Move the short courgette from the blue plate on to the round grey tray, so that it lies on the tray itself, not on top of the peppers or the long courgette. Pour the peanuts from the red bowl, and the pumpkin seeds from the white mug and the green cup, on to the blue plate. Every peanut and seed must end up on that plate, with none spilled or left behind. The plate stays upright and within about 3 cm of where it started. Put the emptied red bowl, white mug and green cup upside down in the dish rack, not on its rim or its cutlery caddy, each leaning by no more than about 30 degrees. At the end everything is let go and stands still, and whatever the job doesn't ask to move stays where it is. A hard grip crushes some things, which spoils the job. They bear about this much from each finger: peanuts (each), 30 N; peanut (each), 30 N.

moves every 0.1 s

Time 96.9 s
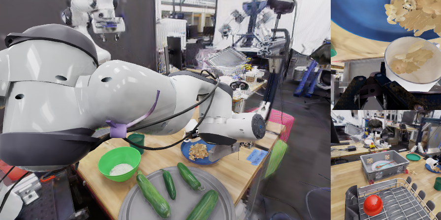C525 R527608415462553576410498457071e458521311

R506492500512501502490
R505492500508501501490
R504491501506500500490
R503491500504500500490
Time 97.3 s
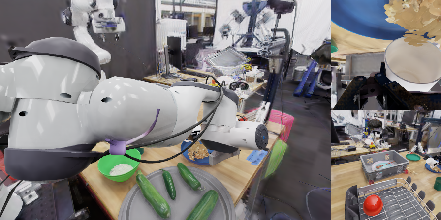C525 R528608415461546580410498457071e458525311

R503492499503500499490
R502494498
R500497498
R499499498
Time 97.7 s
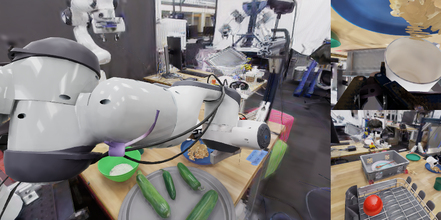C525 R529606415462545581410500457071e458526310

R498501499
R498501500
R498501501
R498500501
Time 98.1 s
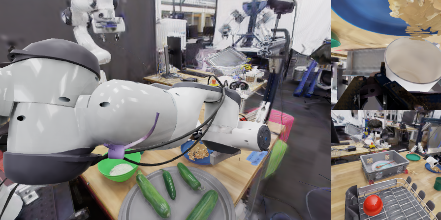C525 R529606415462544581410500457071e457526310

hold
hold
hold
hold
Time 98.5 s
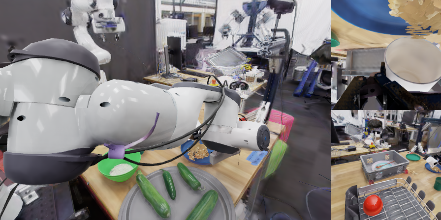C525 R528606415461544581410500457071e457526310

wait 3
R500497499
R499494499
R489490503495496498490
R479487506490492496490
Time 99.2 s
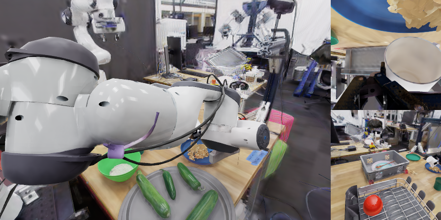C525 R527605416460544581410501456071e457524310

R458492513479483493490
R442499519470477490490
R430510524462472487490
R424519524457469485490
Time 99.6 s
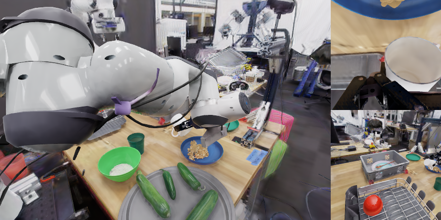C525 R513604421451560563420498440071e457515314

R431527518458470484490
R442530512461472485490
R464529503470480488490
R482528497478487491490
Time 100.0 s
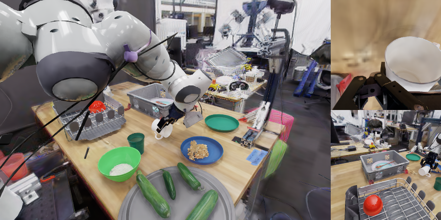C525 R490613430447582521441482421071e455505335

R499523492487494494490
R508518490492499496490
R512511493495501497490
R511506498497502498490
